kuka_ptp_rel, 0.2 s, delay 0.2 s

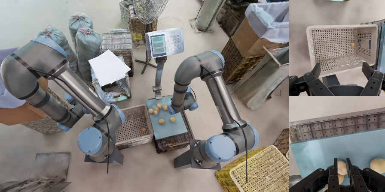R joints -66 -161 -117 9 93 106, 462 -225 423, 0 5 -100, -99 -14 0, 20. L joints -32 -132 -147 -3 77 42, 304 430 589, 8 -29 -95, 26 -92 30, 87. Camera -138 46 1708, 47 2 -88, 5 -100 1

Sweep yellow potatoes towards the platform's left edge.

R: PTP_REL {A1 -0.03, A2 -1.86, A3 1.34, A4 0.55, A5 0.00, A6 -0.04}
R: GRIP(19.9)
